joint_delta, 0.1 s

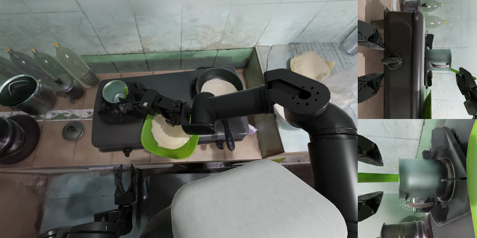R joints 84 -174 -58 -93 83 16 23, 478 280 317, 45 84 -29, -88 47 0, 49. L joints 14 48 -68 -68 -4 -73 83, 207 315 92, 100 5 0, 5 -100 0, 42. Camera 158 67 911, 33 -1 -95, -2 -100 0

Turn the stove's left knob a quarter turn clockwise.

R498503499496500498501501 L500500500500500500500499
